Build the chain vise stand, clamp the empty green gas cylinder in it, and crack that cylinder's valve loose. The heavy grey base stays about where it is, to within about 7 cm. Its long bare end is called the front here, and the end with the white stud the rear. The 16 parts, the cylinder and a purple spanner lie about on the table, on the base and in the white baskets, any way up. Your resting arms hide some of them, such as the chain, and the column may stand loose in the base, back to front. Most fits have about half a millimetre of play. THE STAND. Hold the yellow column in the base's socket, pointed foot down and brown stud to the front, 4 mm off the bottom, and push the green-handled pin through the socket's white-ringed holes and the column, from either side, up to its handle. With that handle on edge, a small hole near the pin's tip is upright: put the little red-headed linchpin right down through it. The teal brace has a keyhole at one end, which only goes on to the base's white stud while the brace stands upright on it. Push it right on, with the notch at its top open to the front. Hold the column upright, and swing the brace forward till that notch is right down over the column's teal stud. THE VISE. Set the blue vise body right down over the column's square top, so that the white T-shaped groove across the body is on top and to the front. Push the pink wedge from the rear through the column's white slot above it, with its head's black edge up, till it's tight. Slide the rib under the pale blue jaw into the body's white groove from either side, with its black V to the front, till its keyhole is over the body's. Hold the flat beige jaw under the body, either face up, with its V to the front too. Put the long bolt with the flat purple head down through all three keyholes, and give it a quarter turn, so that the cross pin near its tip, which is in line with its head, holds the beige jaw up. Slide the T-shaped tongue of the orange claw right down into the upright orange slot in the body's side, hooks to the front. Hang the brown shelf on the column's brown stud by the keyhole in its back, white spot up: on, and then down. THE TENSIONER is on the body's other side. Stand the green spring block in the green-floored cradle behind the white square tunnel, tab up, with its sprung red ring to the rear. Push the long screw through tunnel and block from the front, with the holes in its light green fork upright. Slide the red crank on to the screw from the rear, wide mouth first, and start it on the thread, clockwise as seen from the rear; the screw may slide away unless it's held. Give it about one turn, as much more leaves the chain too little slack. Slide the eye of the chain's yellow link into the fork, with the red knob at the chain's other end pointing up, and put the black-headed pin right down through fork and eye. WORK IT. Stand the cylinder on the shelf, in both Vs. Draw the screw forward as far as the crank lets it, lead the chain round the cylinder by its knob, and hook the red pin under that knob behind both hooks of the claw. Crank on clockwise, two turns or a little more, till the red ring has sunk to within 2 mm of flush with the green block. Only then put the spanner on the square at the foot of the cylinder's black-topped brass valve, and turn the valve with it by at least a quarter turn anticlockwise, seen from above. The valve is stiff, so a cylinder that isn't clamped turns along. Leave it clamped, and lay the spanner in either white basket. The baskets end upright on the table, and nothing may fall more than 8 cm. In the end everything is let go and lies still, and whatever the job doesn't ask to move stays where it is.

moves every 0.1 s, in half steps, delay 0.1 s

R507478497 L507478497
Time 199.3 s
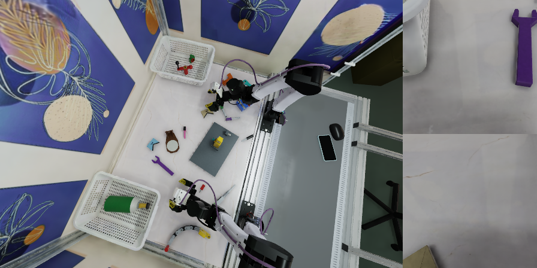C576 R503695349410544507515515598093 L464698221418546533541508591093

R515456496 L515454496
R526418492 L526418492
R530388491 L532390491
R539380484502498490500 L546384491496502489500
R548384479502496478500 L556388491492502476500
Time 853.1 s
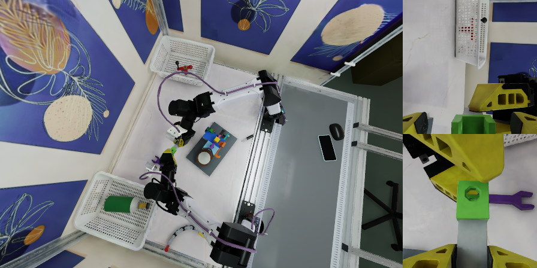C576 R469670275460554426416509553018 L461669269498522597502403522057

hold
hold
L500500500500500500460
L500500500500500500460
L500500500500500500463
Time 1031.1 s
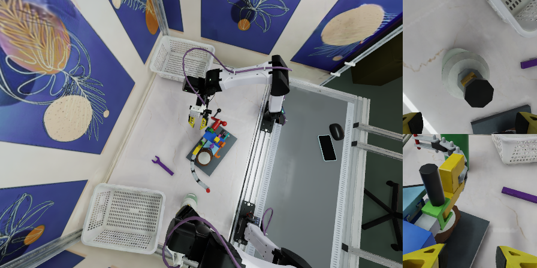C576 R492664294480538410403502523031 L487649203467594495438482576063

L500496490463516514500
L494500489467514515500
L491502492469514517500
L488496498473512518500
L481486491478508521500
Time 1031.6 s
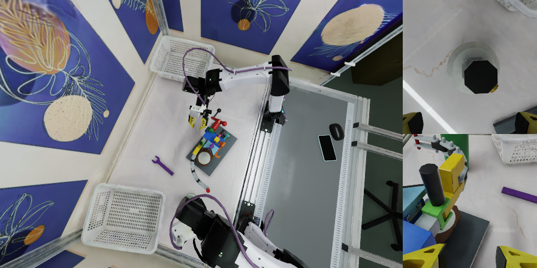C576 R492664294480538410403502523031 L491653207467593485449496586063

L475482492482506523500
L475486494484506522500
L476488498484506524500
L475488502484508524500
L474486500484506524500
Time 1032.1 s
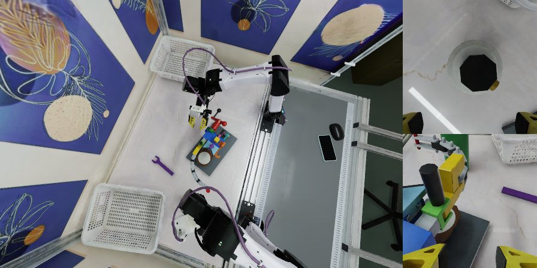C576 R492664294480538410403502523031 L491656208466592482454500589063

L472480495486504524500
L473476492488502522500
L475476490491500521500
L475478490491500521500
L475478490491500519500
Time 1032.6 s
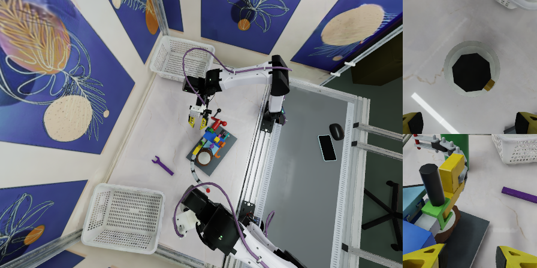C576 R492664294480538410403502523031 L491656209464591480456502590063

L477478490491500519500
L479478491493500517500
L485482491493500515500
L489484490496500512500
L495488493497500508500
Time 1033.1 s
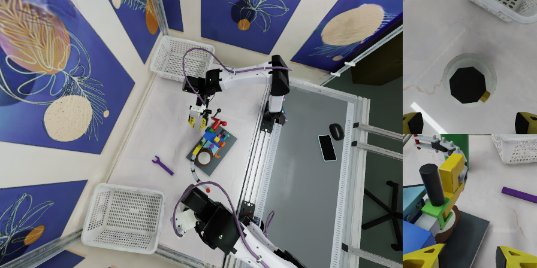C576 R492664294480538410403502523031 L488655209458588478456502590063

L501492494
L503498496
hold
hold
L504502501
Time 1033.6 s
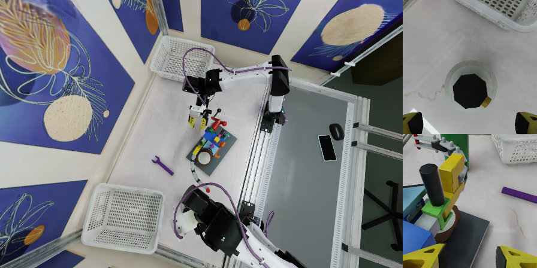C576 R492664294480538410403502523031 L488653208455586477456501590063

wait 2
L498512500500494498487
L494520497500488498487
L487532496502482498493
L481536495502478500500
L476538496502476500500
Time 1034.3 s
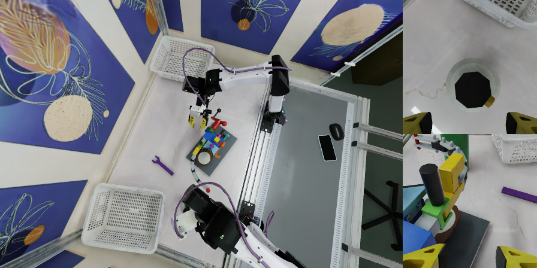C576 R492664294480538410403502523031 L488656207457587476454502589051

L478530498502480500500
L476528496502484502500
L479524493502486502500
L479526491500488502500
L479524491500488502500
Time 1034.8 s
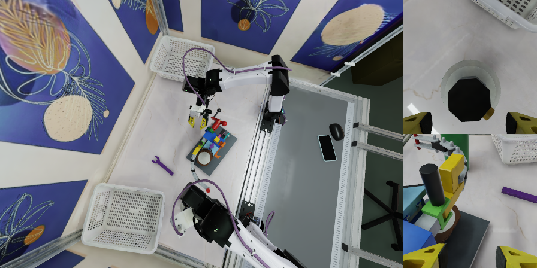C576 R492664294480538410403502523031 L486660207458587474449502586051

L479524491500490500500
L479522491500490500500
L483516493500492500500
L487514496500492500500
L488512496500494500500
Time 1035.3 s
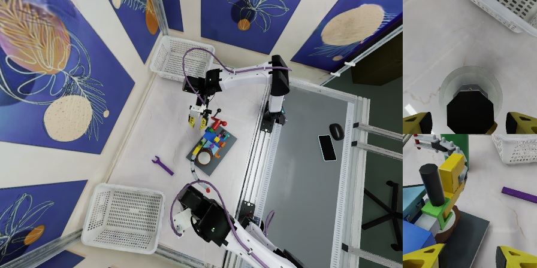C576 R492664294480538410403502523031 L485662207458587473448501585051

L488512496500494498500
L488512496500494498500
L490510496
L494506501
hold
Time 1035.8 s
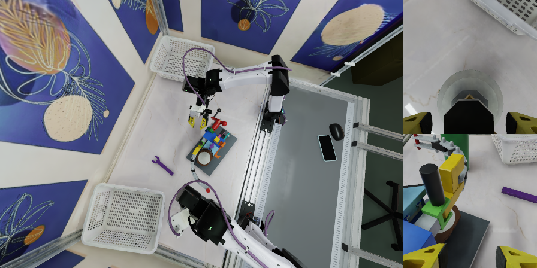C576 R492664294480538410403502523031 L484664206459587472446502584051

hold
L500500500500498500460
L500500500500498500460
L500498500500500500469
L500498500500500500471
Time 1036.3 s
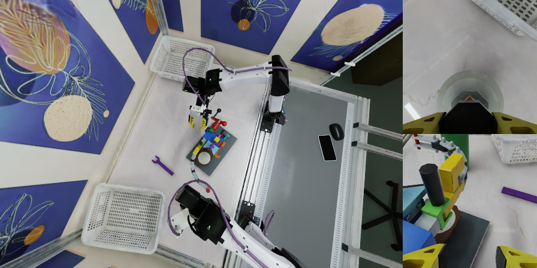C576 R492664294480538410403502523031 L483664206459587472445501584030

L500498500500500500471
L500498500500500500471
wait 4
L504480499500506500490
L509462495500512500490
L517460493502524500490
L526460488502534502490
L537462484501542506490
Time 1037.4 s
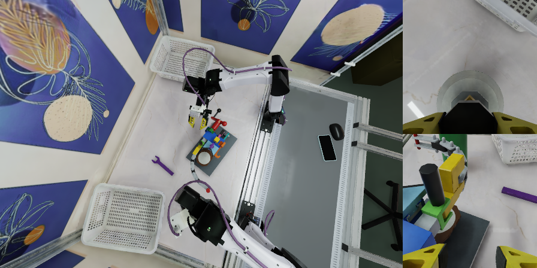C576 R492664294480538410403502523031 L484663206460588473449503586030

L546466481501546508490
L545472483501550508490
L538478488503552509490
L534480493503552509490
L533478499504554511490
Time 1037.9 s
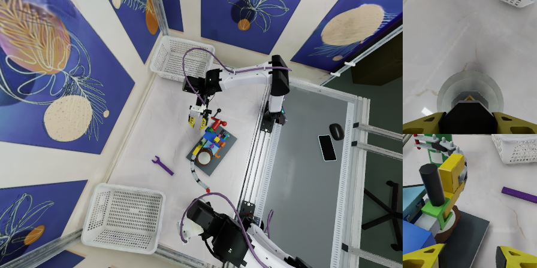C576 R492664294480538410403502523031 L494661201458589483470504595030

L533472509506554511490
L536470514508554513490
L541468519508554511490
L548472518507554509490
L552472519505554509490
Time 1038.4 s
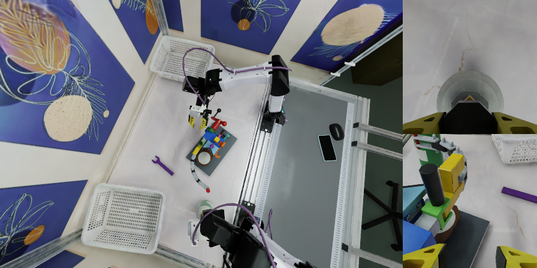C576 R492664294480538410403502523031 L502659200454589496496503600030

L555476521505554507490
L557476523505554507490
L556476529505554507490
L552474539507554507490
L547472546509554508490
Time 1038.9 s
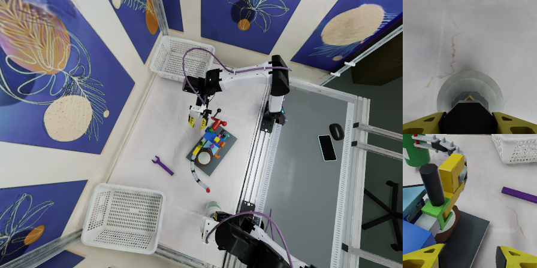C576 R492664294480538410403502523031 L512656200455589507522503598030

L543468550511552508490
L540462553513550510490
L538456555514548512490
L537452557516548513490
L535452560518544513490
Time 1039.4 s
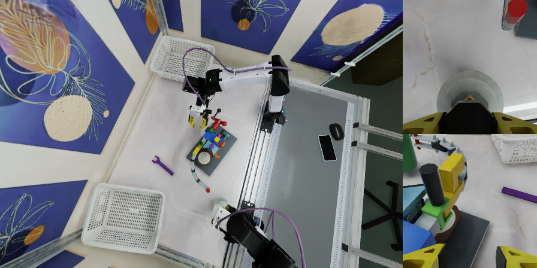C576 R492664294480538410403502523031 L521656207461591517548504588030

L532452564516544511490
L529454574517542509490
L522454579517538509490
L512456587517536507490
L505454594519534507490
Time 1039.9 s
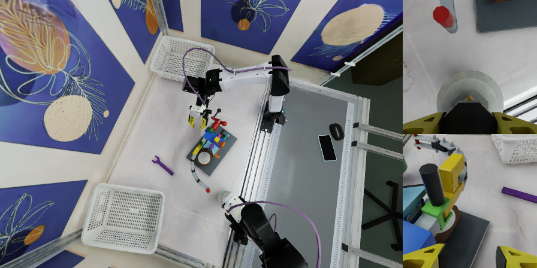C576 R492664294480538410403502523031 L527652217467590528570503572030

L488450601521532507490
L476448612525534508490
L466446612529534511490
L460448611531534511490
L452450596529530511490
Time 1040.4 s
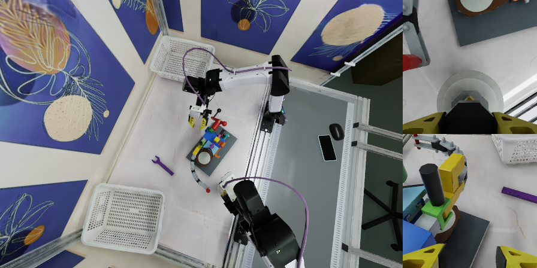C576 R492664294480538410403502523031 L524652232474592528579504561030

L448450585529528511490
L465450567529524511490
L468452560529522511490
L473452556527522510490
L469452556527520510490
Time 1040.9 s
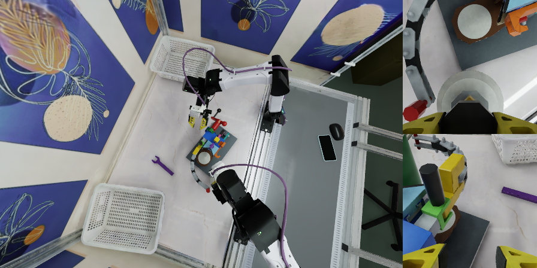C576 R492664294480538410403502523031 L516651239476592530583503556030

L475452553527518510490
L479452551527516510490
L482450548527516510490
L480450547527516510490
L480452545527514510490
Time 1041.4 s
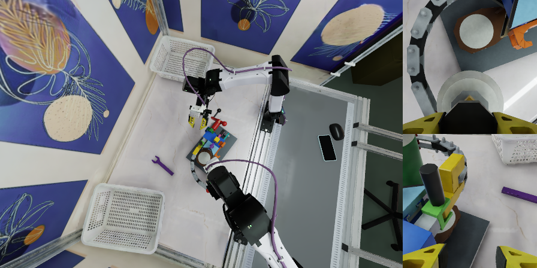C576 R492664294480538410403502523031 L511651242478592531584502554030

L480452547527514510490
L480452547527514510490
L482450548528514513490
L487450542528514513490
L494450539526514512490
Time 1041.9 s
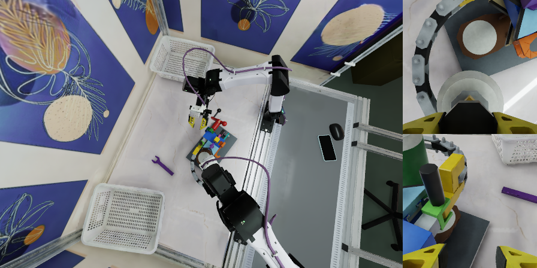C576 R492664294480538410403502523031 L508652244478593531585502553030

L496452538527514510490
L496452538527512510490
L496452538527512510490
L494454536525510510490
L494462527521508509490
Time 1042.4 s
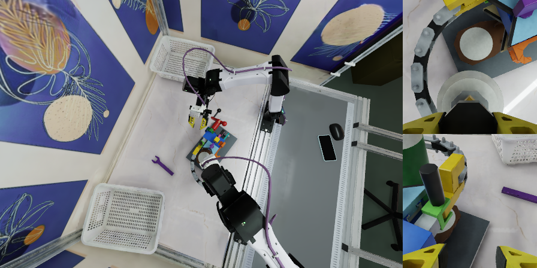C576 R492664294480538410403502523031 L508650246478591536586501550030

L495474517515504509490
L499484508509502506490
L500488500
L503492496
L503498496
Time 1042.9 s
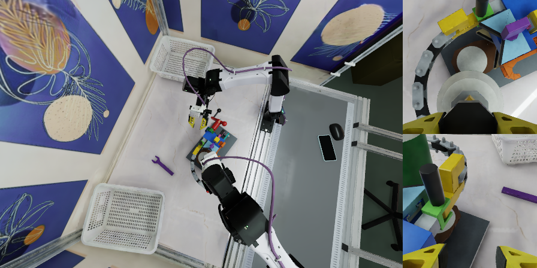C576 R492664294480538410403502523031 L507646249476587543588500548030

hold
L500504498
L498506500
L500506500
L482508511501500496490
L464510522505498495490
L456512535507500493490
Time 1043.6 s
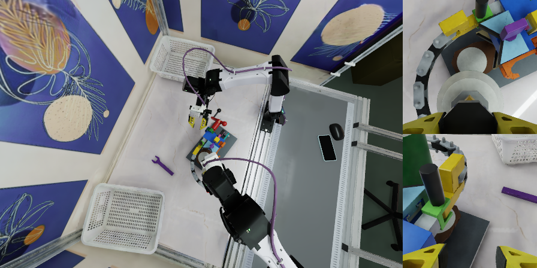C576 R492664294480538410403502523031 L507645249476586544588500548030

L454512547507502495490
L466506547507504497490
L478498545506504499490
L485496540
L488498539
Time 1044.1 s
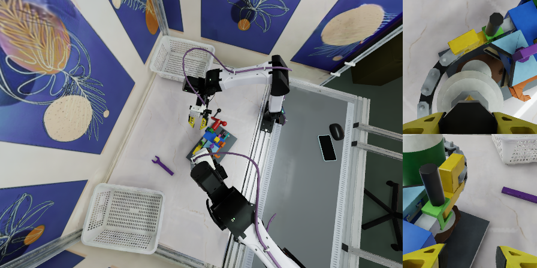C576 R492664294480538410403502523031 L501647254477586546587497549030

L490504537
L492506535
L496506536
L498506538
L498504536
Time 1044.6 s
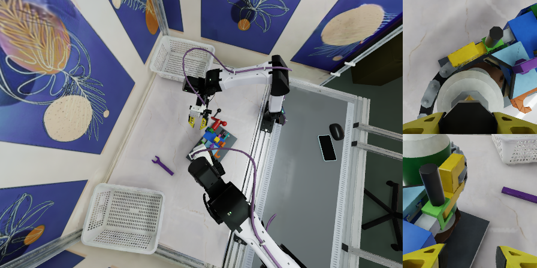C576 R492664294480538410403502523031 L499647257478586546588497548030

L497504528
L496502522
L495502517
L495502517
L495502517
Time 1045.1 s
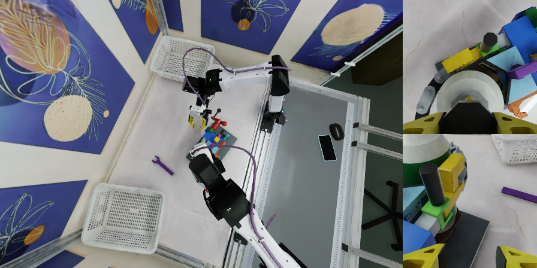C576 R492664294480538410403502523031 L499648259478585547588496547030

L495502515
L497502508
hold
hold
hold
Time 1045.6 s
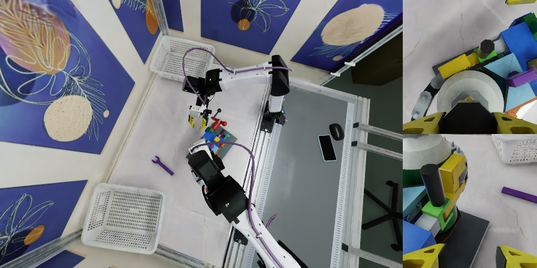C576 R492664294480538410403502523031 L499648261479586547588495548030

L500502502
L499504504
L501506506
L501506506
L499508506
L499510504
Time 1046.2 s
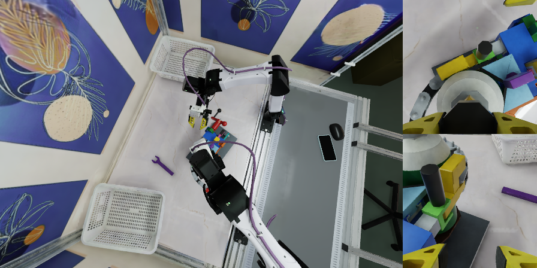C576 R492664294480538410403502523031 L499648262478585547587496548030

L499512504
L501514504
L501516504
L501518504
L500518502
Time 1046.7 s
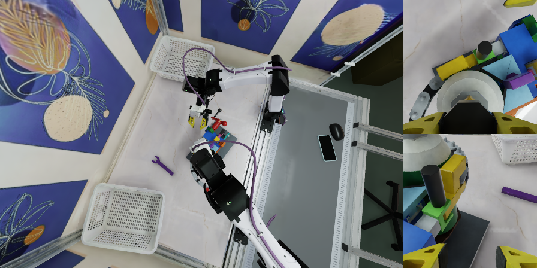C576 R492664294480538410403502523031 L499648262478585547587496548030

L500518502
L500518502
L502518502
L502518502
L502514502
L502506500
L502504500
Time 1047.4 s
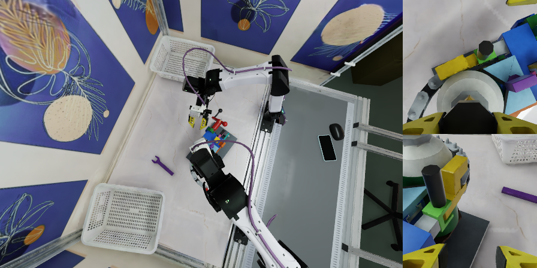C576 R492664294480538410403502523031 L499650262478586547587496549030

L502504500
L502506500
L502504498
L502504498
L502504498
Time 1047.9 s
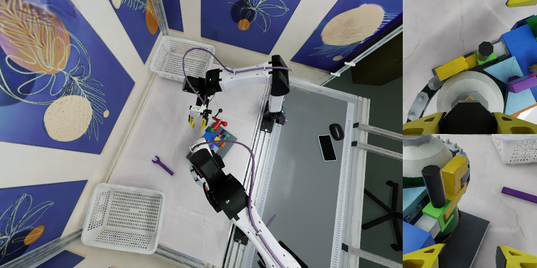C576 R492664294480538410403502523031 L499650263477585547587496549030

L502504498
L502504498
L502504498
L502504498
L502504498
L502504498
L502504498
L502504498
L502504498
L502504498
L502504498
L502504498
L502504498498500498522
L502504498498500498522
L502504498498500498519
L506508491494500497500
L506510487492500497500
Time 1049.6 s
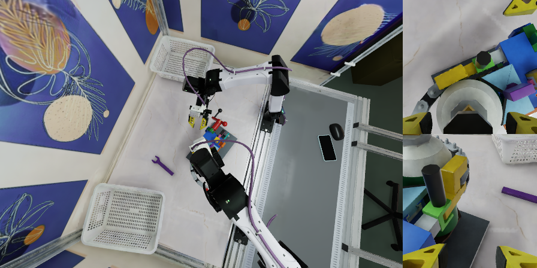C576 R492664294480538410403502523031 L498649264477583550588496548051

L506510487492500497500
R502496514 L509494481496498499500
R505492529 L512480474502496502500
R520486552502506500500 L515468460503492505500
R532484566504510499500 L517454446507490507500
R554488566507518495513 L516454428509482510500
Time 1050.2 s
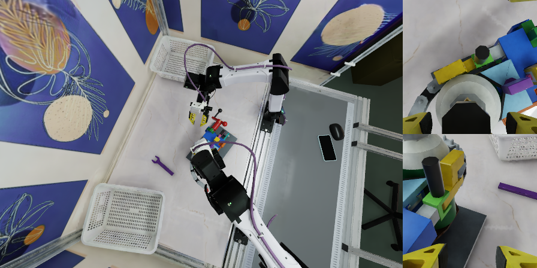C576 R492663299477539411403502526031 L500647262476583551588496548051

R574486559511524496513 L516464415507476509500
R569482540512520498507 L506480424503476507500
R557480538514522500500 L501492419503472507500
R548490540516524499500 L500506411503468507500
R548504542515526494500 L501510409503466509500
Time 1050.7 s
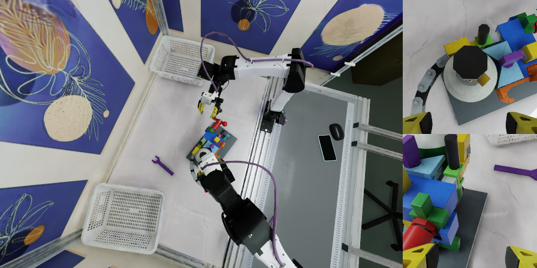C576 R504662309467544416408504538043 L505643250470579553584495554051

R545502546516528499500 L498506413506464513500
R543500546516528501500 L495510416508464515500
R545500548516528499500 L493522416508462515500
R545506548516528499500 L490532423510464516492
R543512546516526499500 L486532437510466516492
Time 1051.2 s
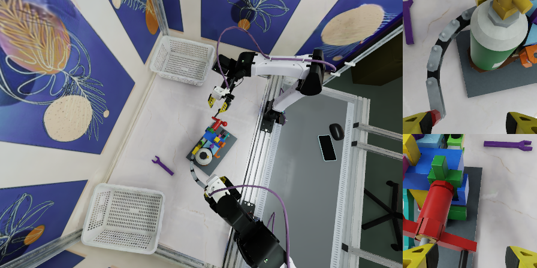C576 R514663318456551426415503553043 L510650233460578549574496567049

R542520539514524498500 L482530448510470516495
R526512527512516500500 L477510468508476515500
R520514524510514502500 L476506476508478515500
R519516521510512502500 L475504480508480513500
R523520522510512502500 L478508476506480513500
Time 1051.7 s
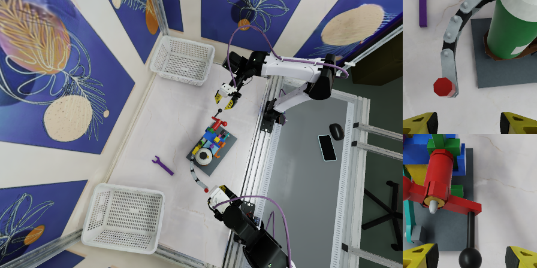C576 R521666323450556434422502562043 L512658226454575546567496574043

R517516521510510504500 L477504478506482513500
R510508516509508506500 L479494482506484513500
R508508515509506506500 L476488486504486511500
R508506513509506506500 L475484490504486511500
R510508516509506506500 L477484490502488511500
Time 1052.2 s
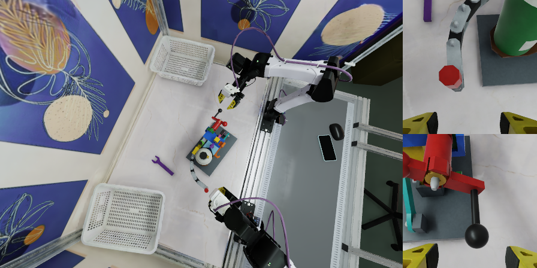C576 R524669325448558438425503566043 L512662224451574546565496576043

R510508516509506506500 L479484493502488511500
R508508515509504506500 L479486491502488511500
R504504511509502506500 L483486493503490509500
R503500509509502508500 L489490494501494506500
R501500506509500508500 L492494497
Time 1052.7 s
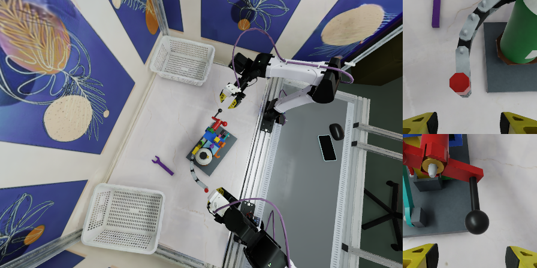C576 R526671327447559439427504568043 L510660223447572545562497578043

R501498506509500508500 L496498497
R499498506509500508500
R499498506509502506500
R499498506507502505500
R499498506
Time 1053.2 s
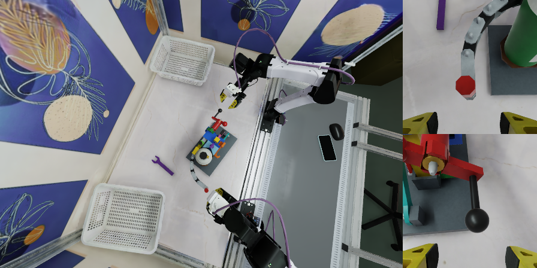C576 R526671327445559441427500568043 L509660223445571544561498579043

hold
hold
hold
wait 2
L493510507504500499494
L484522512507500497494
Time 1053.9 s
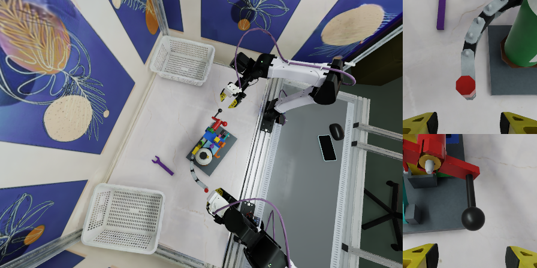C576 R526671328444560442427498569043 L509660223445571544561498580041

L479532517509500497500
L480532521509502495500
L486524526509506497500
L488514526509506497500
L492516525507506497500
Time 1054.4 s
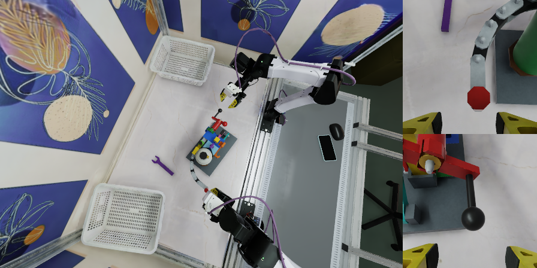C576 R526671328444560442427498569043 L505664223443570543557496582037

L492516523507506497500
L494518521505506497500
L494518521505506497500
L494520521505506497500
L497516518503506496500
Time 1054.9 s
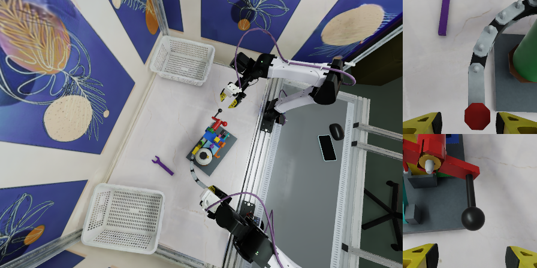C576 R526671328444560442427498569043 L503666225443569544558495582037

L499512516503506496500
L502508512503506496500
L504504511504504499500
L506506511503506496500
L507508509503504496500
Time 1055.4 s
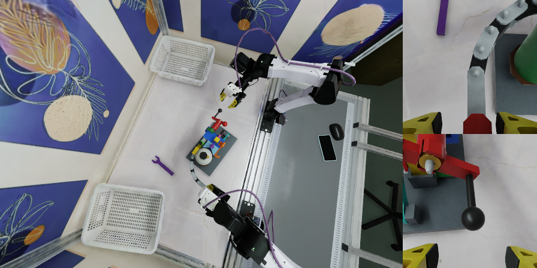C576 R526671328444560442427498569043 L501668226444570544558495581037

L507506509503504496500
L505506507
L503504505
L501502504
hold
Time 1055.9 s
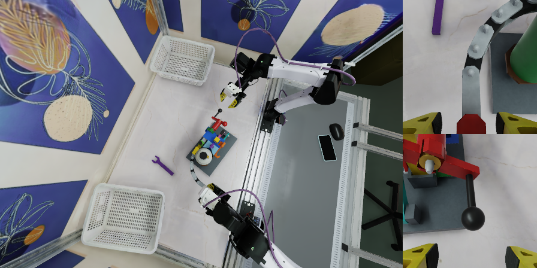C576 R526671328444560442427498569043 L502668227445570546559493580037

hold
hold
L500500500500500500463
L500500498500500500463
L500500498500500500484
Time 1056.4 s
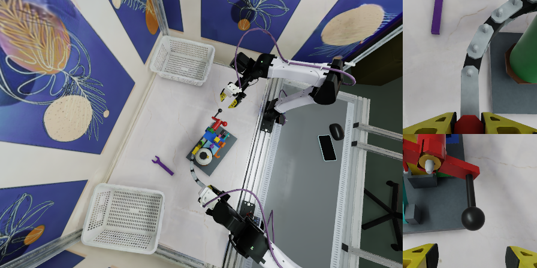C576 R526671328444560442427498569043 L502669227446570546559493580017

L500500500500500500485
L502500500500500500485
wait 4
L522494514496500501490
L542490527493502505490
L555486537491500505490
L548484528491492505490
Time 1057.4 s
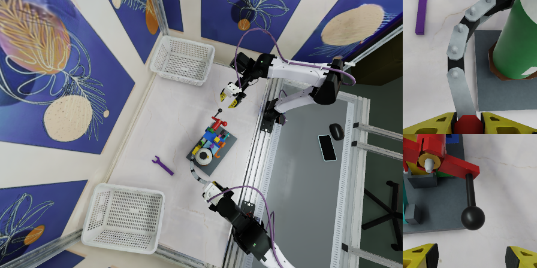C576 R526671328444560442427498569043 L508668233449570550564492576016

L537486522491484503490
L531486523491480503490
L525486530491480505490
L522486536493480505490
L514488537493480505490
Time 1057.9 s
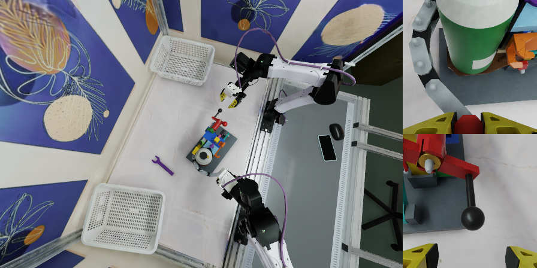C576 R526671328444560442427498569043 L519666245450570551566493575016

L508494536491482505490
L499494516491484505490
L495496517493488505490
L495496517493492503490
L495496517491494505490
